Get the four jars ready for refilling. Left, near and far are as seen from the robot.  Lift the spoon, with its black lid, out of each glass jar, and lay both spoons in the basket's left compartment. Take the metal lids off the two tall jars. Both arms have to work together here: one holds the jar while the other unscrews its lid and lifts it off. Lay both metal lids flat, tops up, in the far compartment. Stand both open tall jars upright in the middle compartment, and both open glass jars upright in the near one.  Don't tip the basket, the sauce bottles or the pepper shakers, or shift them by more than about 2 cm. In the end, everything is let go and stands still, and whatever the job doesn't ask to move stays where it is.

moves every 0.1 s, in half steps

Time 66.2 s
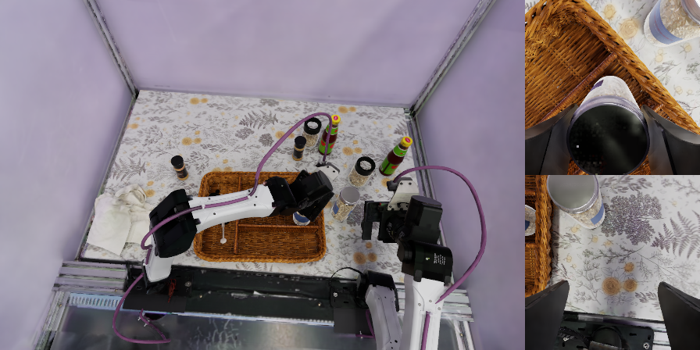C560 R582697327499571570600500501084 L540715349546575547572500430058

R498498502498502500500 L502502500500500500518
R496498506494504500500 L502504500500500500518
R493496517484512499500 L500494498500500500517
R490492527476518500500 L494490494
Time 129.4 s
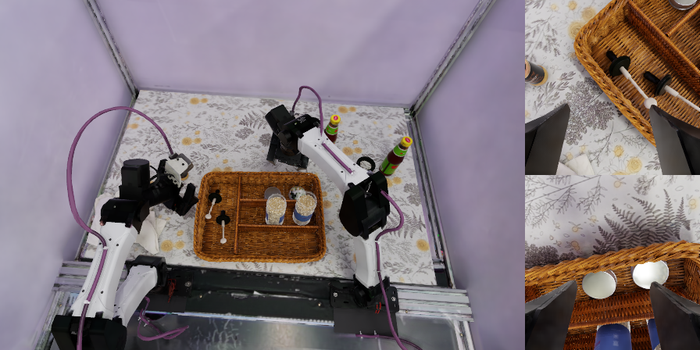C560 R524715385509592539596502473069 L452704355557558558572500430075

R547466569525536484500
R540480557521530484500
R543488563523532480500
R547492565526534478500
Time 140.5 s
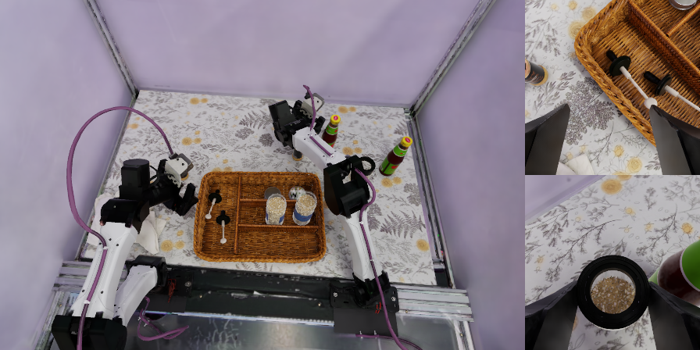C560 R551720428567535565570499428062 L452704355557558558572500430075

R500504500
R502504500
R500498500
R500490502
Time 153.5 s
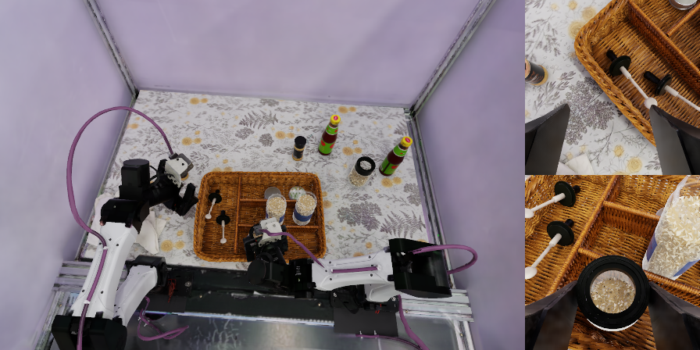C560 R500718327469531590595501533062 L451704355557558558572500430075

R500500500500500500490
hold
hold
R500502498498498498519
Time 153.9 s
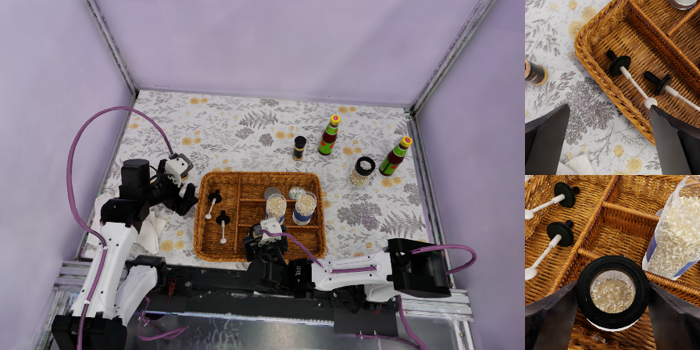C560 R500718327469531590595501532062 L451704355557558558572500430075

R500502498498498498519
R500502498498498498518
hold
hold
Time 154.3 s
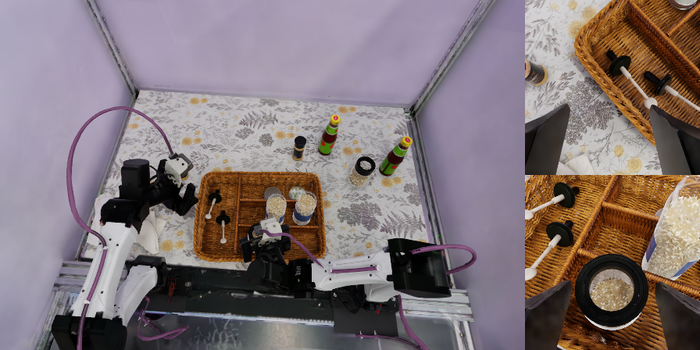C560 R500718328469531590595501532079 L451704355557558558572500430075

hold
hold
R498490498
R498480496
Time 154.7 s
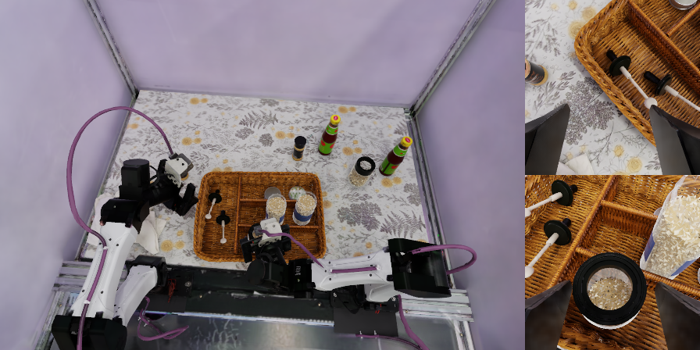C560 R501718327470531590595499532079 L451704355557558558572500430075

R501452492
R505432490
R528420494496502500500
R548420500494506496500
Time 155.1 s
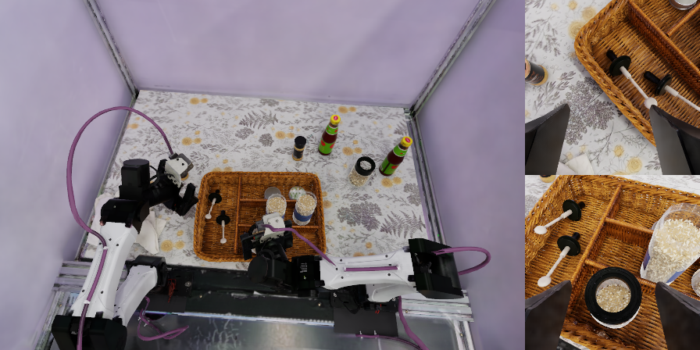C560 R501706327469531590595504532079 L451704355557558558572500430075

R575444510491512491500
R590464519489514487500
R592486523487514483500
R594494529487514483500
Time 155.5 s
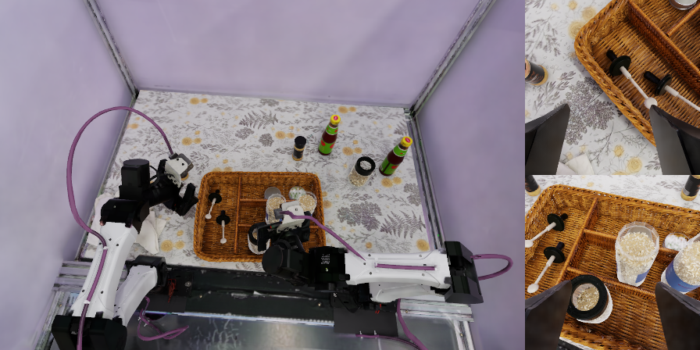C560 R512697329475534591597504525079 L451704355557558558572500430075

R590492527485514485500
R584492526483512487500
R584490528483512489500
R582494530481512491500
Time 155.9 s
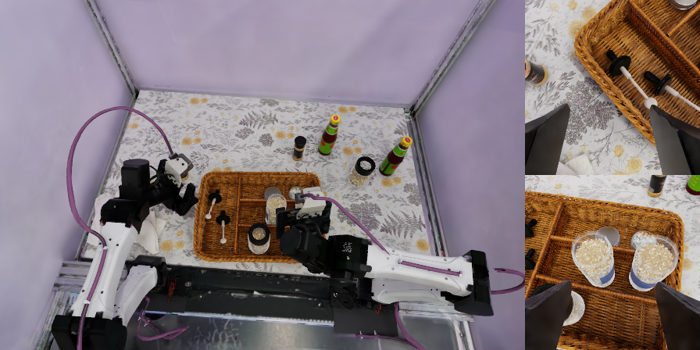C560 R526692334484539591599504515079 L451704355557558558572500430075

R578498530483510489500
R575502533483508489500
R571502535481506489500
R567504535481504489500
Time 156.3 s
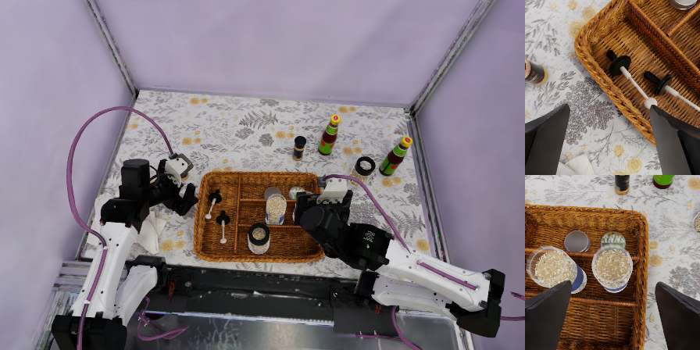C560 R540691341495545589600503504079 L451704355557558558572500430075

R563504541481502491500
R559506544483500493500
R555508544483500493500
R550510548484498497500
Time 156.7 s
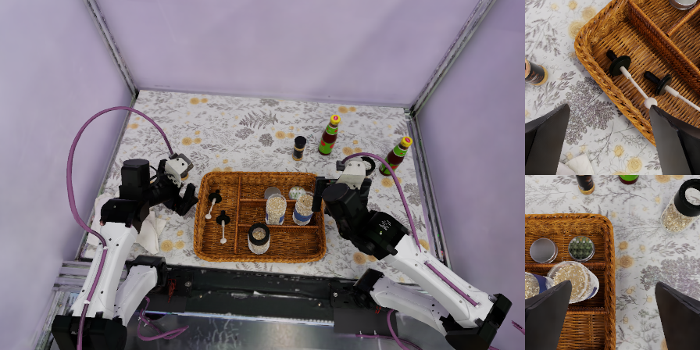C560 R553691347505552585600500495079 L451704355557558558572500430075

R544508555486498499500
R542510559486498501500
R539512563488498501500
R537516567488496503500
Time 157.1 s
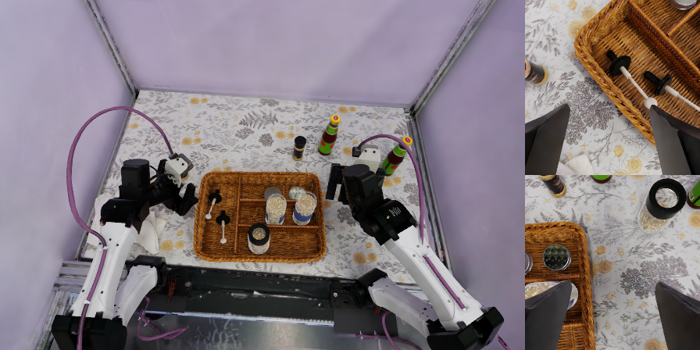C560 R564693354512559580599499487079 L451704355557558558572500430075

R537516567490496503500
R539518569492498505505
R540514573494500504505
R538514573496500506500
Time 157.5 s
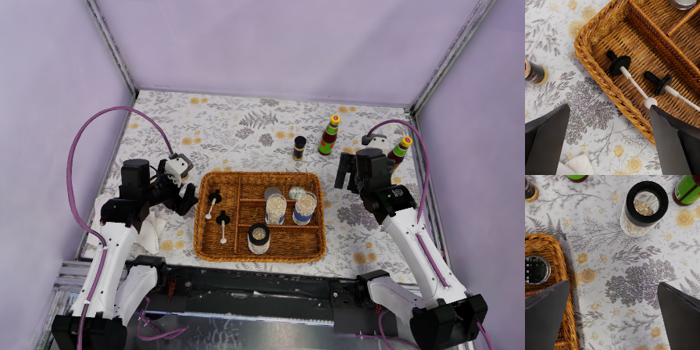C560 R573697362516565574598497480084 L451704355557558558572500430075

R542522577496500504500
R544526577496502506500
R544524577496502504500
R537524571498500504500
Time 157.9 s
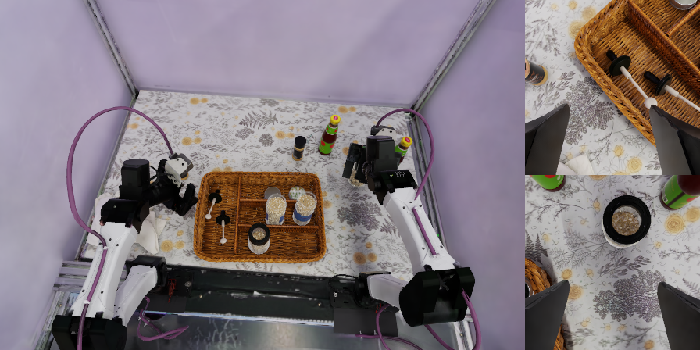C560 R581702370520570568597497475084 L451704355557558558572500430075

R529522564502498504500
R522520555504498504500
R518516549504498504500
R513508543506496504500
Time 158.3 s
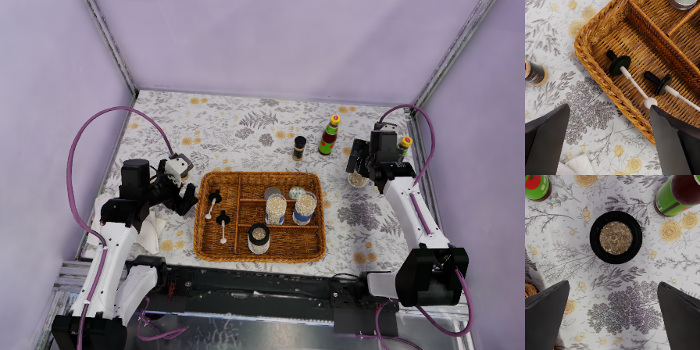C560 R586707376522573565596497471084 L451704355557558558572500430075

R509508539506496504500
R507508536508494503500
R505510534508494501500
R505514534506494502500
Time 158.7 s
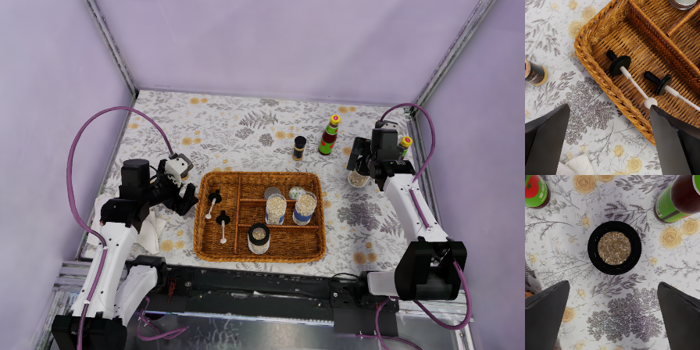C560 R587708378522572566596497471084 L451704355557558558572500430075

R504518530504496502500
R506522528
R506518522504496502500
R503512520504496502500
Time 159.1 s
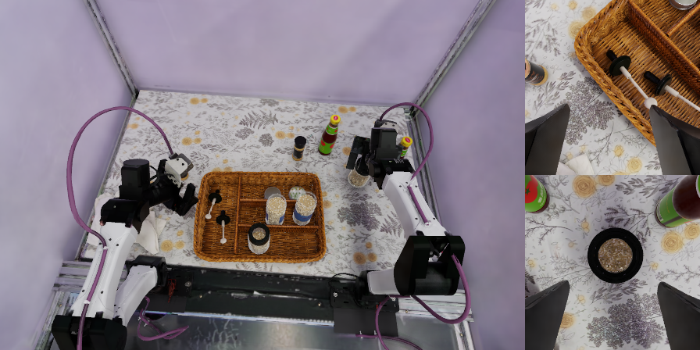C560 R587710380522572566596497471084 L451704355557558558572500430075

R503510516504494502500
R501512514502494502500
R501512512502494502500
R501512512
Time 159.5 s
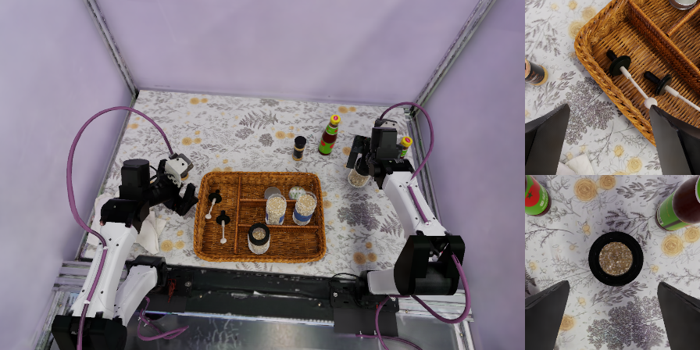C560 R588709381522571567596498471084 L451704355557558558572500430075

R501512510
R500514506
R498512500
R500508498
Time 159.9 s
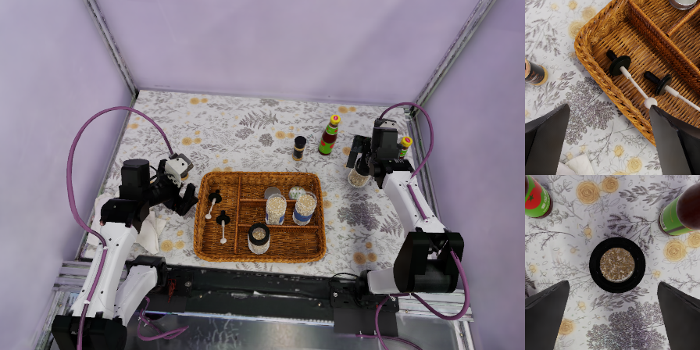C560 R588711382520571568596499473084 L451704355557558558572500430075

hold
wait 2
R502510502
R504518506
R507538514
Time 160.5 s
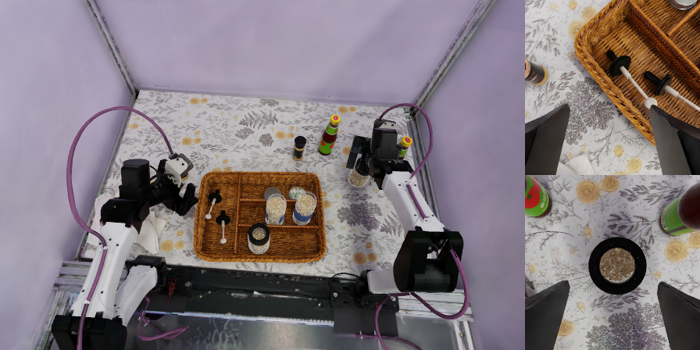C560 R588713382520571568596499473084 L451704355557558558572500430075

R509548519500502502500
R510548521
R507532520
R506518522506500500500
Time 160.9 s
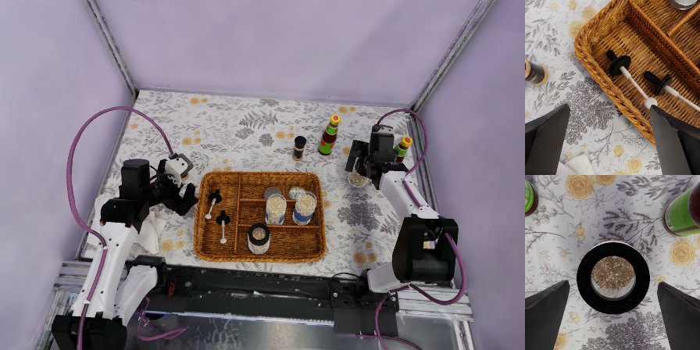C560 R589721384520573566596499472084 L451704355557558558572500430075

R503512520506500500500
R503514518
R503516512
R505516510
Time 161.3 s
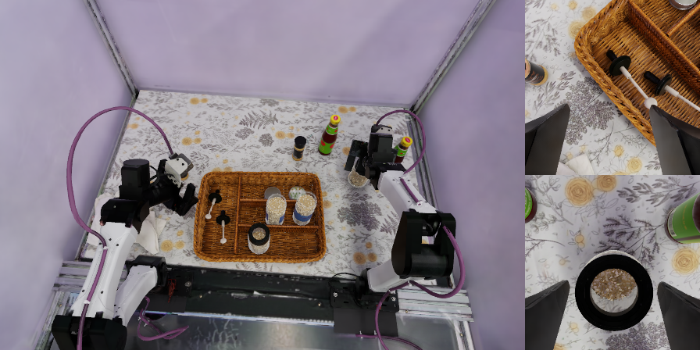C560 R590723386520572567596499472084 L451704355557558558572500430075

R505514510
R503514510
R503512508
R500506506
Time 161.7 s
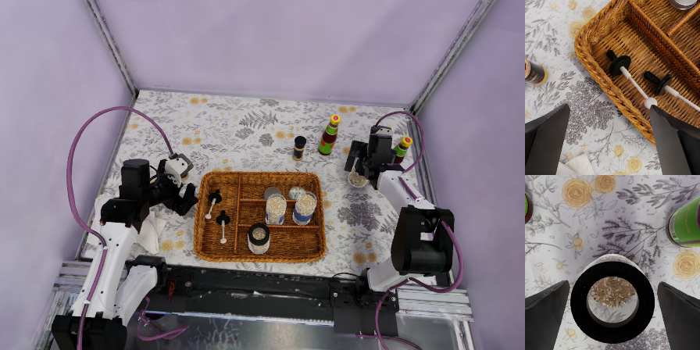C560 R590725387520571567596499472084 L451704355557558558572500430075

R500502504
hold
hold
hold
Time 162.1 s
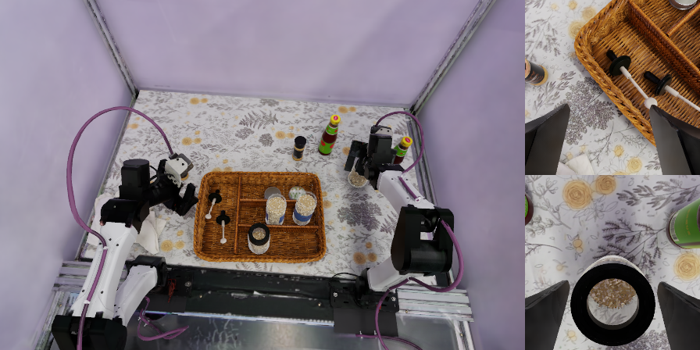C560 R590725387520571567596499472084 L451704355557558558572500430075

hold
R500500500500502500460
R500500500500502500460
R500498500502502500460
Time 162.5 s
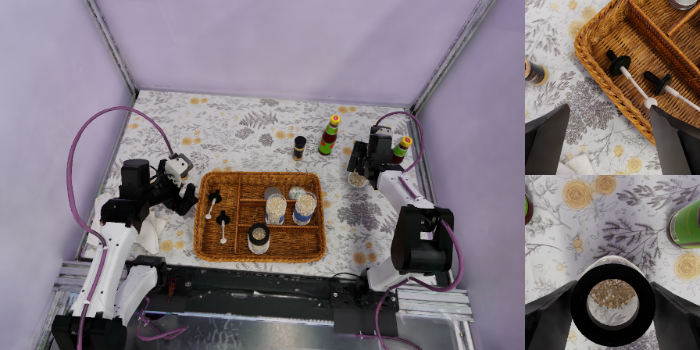C560 R590726388520571567596499472066 L451704355557558558572500430075

R500500500502500502460
R500500500500500502460
R500500500500500502460
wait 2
R500492500
R500486500502500500490
R500464502
R500444504504500500490
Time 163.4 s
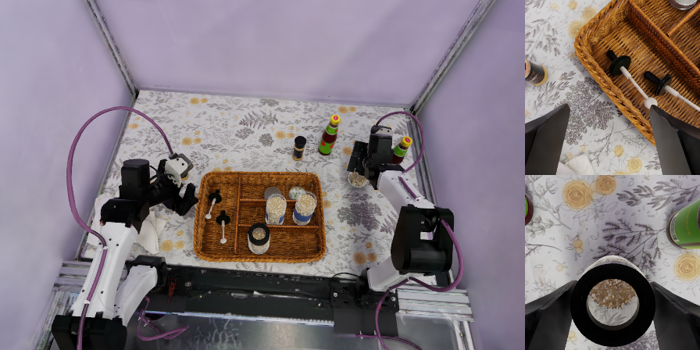C560 R591726387520571567596499472066 L451704355557558558572500430075

R498420500
R496394498508498497490
R485378483514494497490
R476368468520490497490
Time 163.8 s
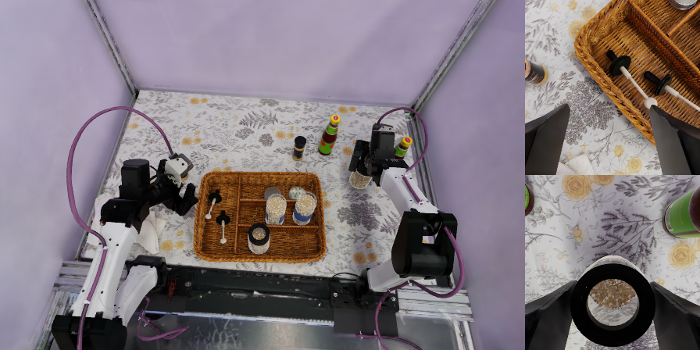C560 R590720384519574564596499473066 L451704355557558558572500430075

R464380447518484499490
R457400435514480497490
R453430433508478497490
R446454424502476498490
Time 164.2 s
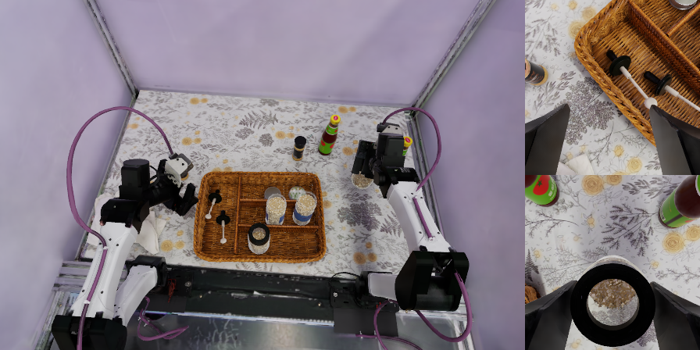C560 R586707375515570570598500478066 L451704355557558558572500430075

R446464420500476498490
R450462425502478498490
R448456426506476498490
R446454426506476498490
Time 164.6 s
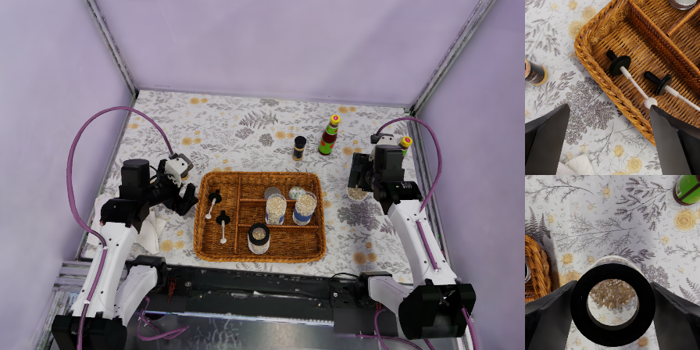C560 R579704364508571570599500488066 L451704355557558558572500430075

R449460428504478498490
R446464426504478498490
R448468424502480498490
R452472425502482500490
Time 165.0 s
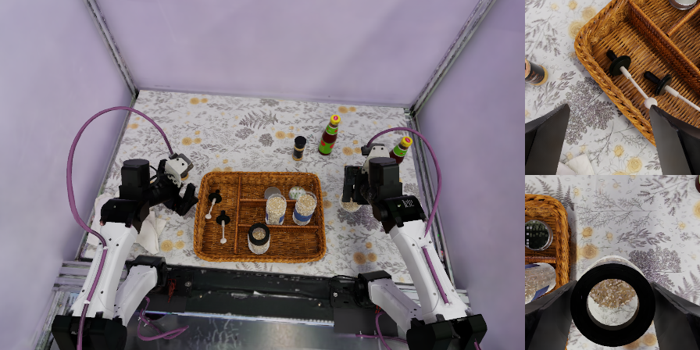C560 R570700352499570571600501501066 L451704355557558558572500430075

R452470425502484500490
R456472425502488498490
R459474429502490498490
R455474433502490498490
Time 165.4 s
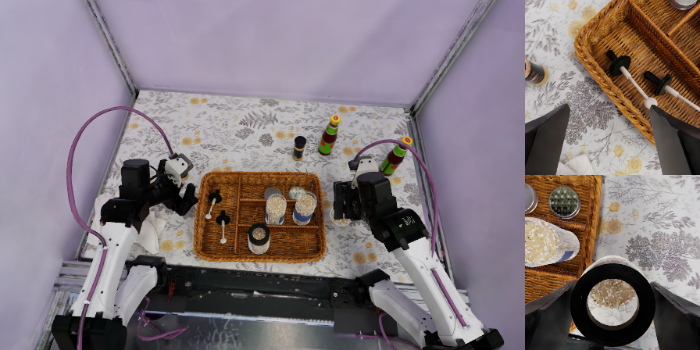C560 R561699341490572569599501514066 L451704355557558558572500430075

R455470437504492498490
R462468451508496499490
R453464459510496501490
R449460468512498503490
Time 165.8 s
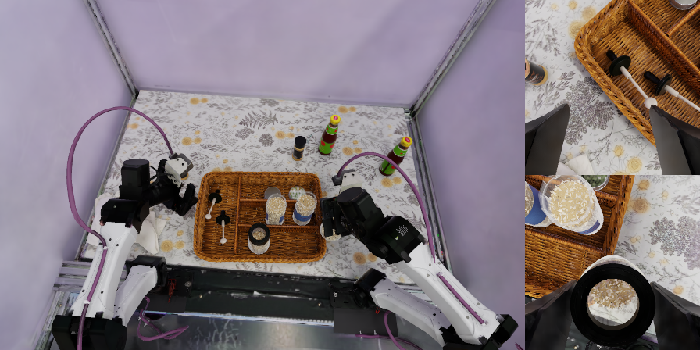C560 R552700331484574565597500525066 L451704355557558558572500430075

R454458479514500503490
R443462486512500505490
R442470498512502503490
R438472503512502503490
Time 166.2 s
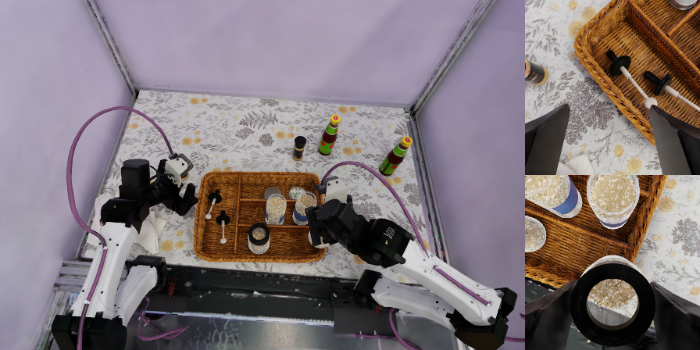C560 R542700326480575563595499532066 L451704355557558558572500430075

R440474504512500505490
R449470512515502509490
R457462517519502513490
R459460519519502513490
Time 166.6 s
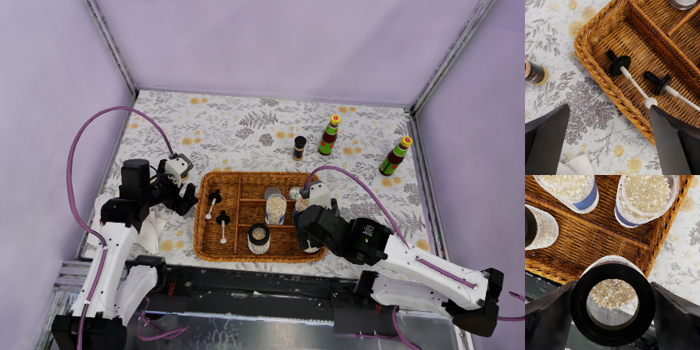C560 R535703325479576561594498535066 L451704355557558558572500430075

R463462519517502511490
R469464518517502509490
R475468518517504509490
R479468516517504509490
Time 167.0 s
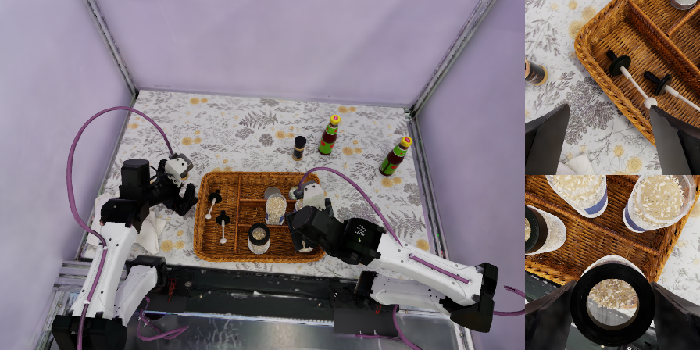C560 R532703325477576561593499536066 L451704355557558558572500430075

R481474515517504509490
R485480515515504507490
R489480515514504505490
R495482512512504505490
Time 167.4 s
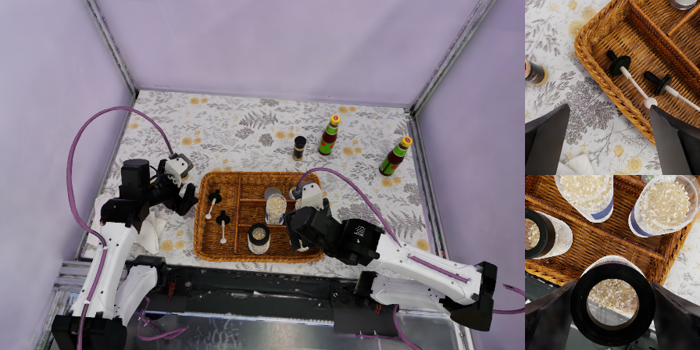C560 R530703326475574562593500537066 L451704355557558558572500430075

R497482512512504503490
R499480512512504503490
R499478512512504503490
R499478512512504503490
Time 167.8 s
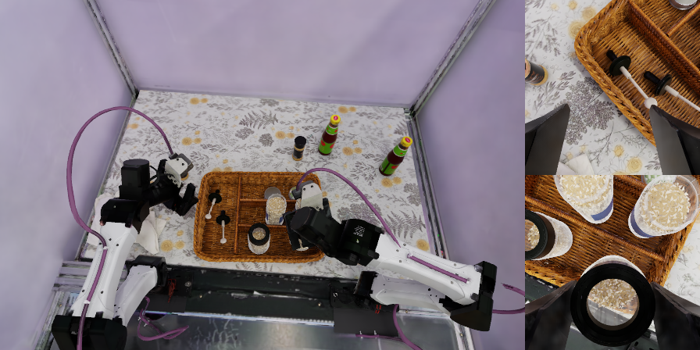C560 R530703326476574563593500536066 L451704355557558558572500430075

R499480510510504503490
R499482508508504503490
R498484506506502504490
R498486504
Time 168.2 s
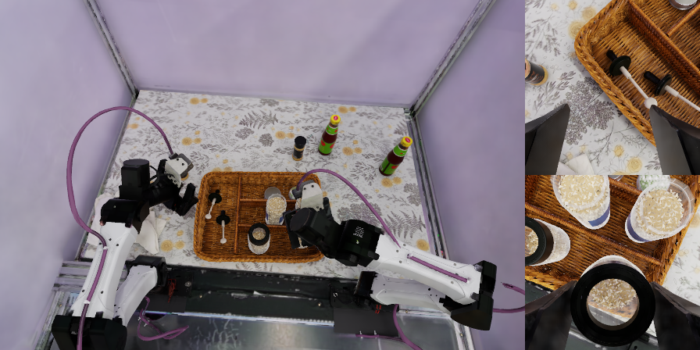C560 R530702327477572566594498535066 L451704355557558558572500430075

R498488502
R496490500
R496492500
R496494500
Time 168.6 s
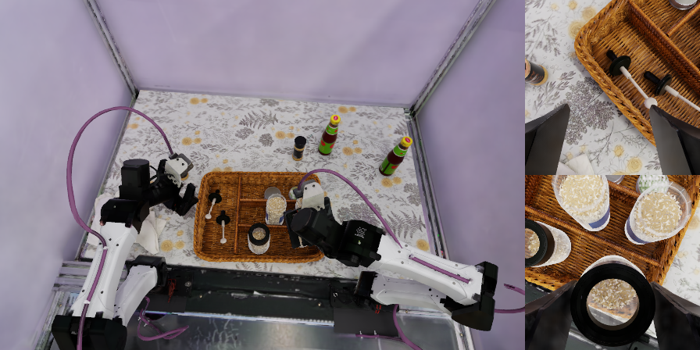C560 R530701327476571567594499535066 L451704355557558558572500430075

R496496500
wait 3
R500506498
R500512496
R502518494
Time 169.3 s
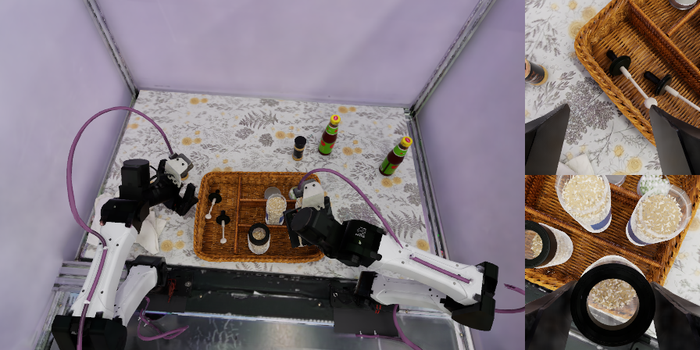C560 R530701327475570567594500535066 L451704355557558558572500430075

R502524494
R506532494
R510538493
R512540493
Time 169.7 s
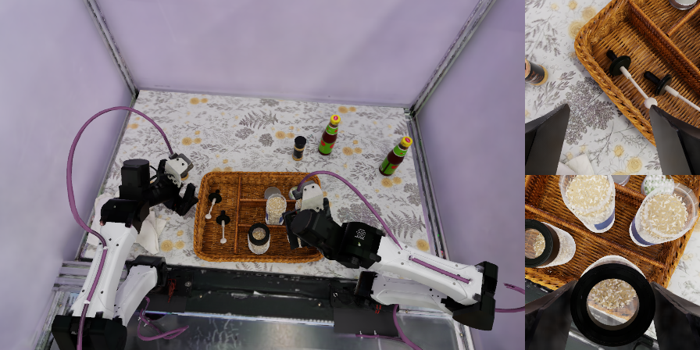C560 R529702327474570567593501536066 L451704355557558558572500430075

R510538493
R508538495
R508538497
R510538497
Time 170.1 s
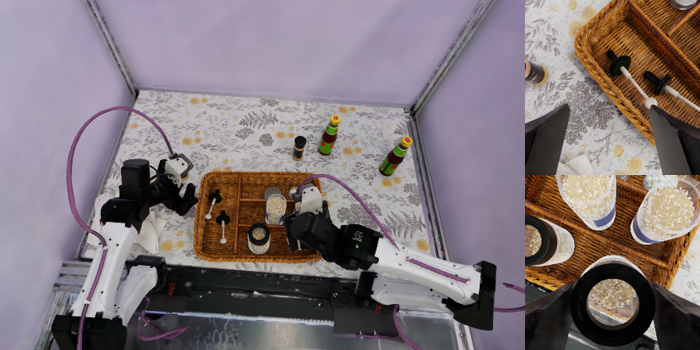C560 R529705326474570566593501536066 L451704355557558558572500430075

R510538497
R510538497
R510538499
R510538499
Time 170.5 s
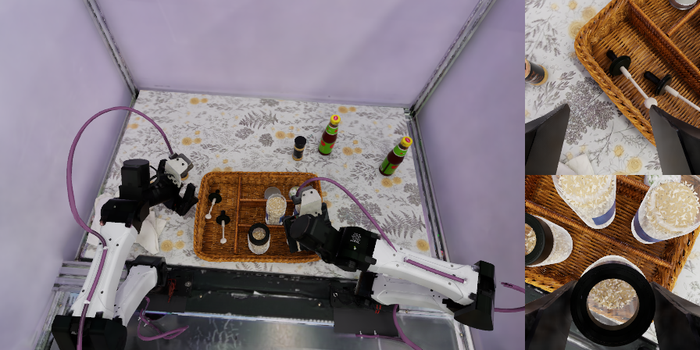C560 R529708326474570566593501536066 L451704355557558558572500430075

R510538499
R510538499
R510536499
R510534499
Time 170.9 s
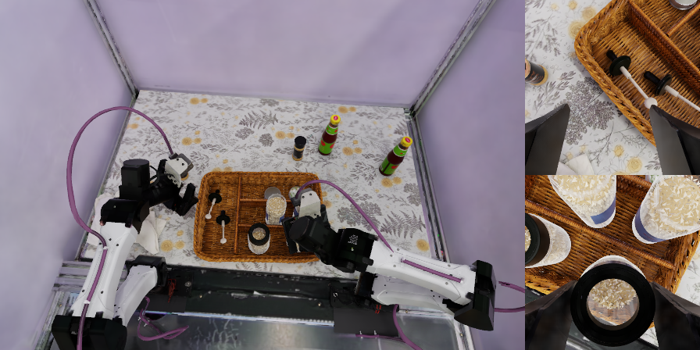C560 R529711326474570566593501536066 L451704355557558558572500430075

R510536497
R510538497
R512540497
R512538497
